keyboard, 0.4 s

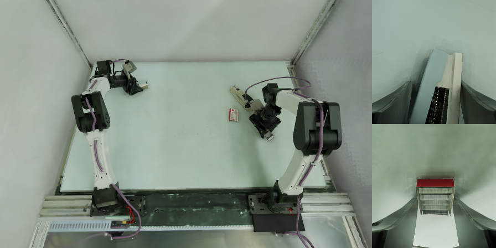R 365 853 420, 0 100 0, 80 0 59, 45. L -257 849 700, 76 45 48, 53 0 -85, 58. Camera 867, -1 88 48, 100 1 0

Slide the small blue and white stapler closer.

R> s1 x3 L> d1 f2 x9
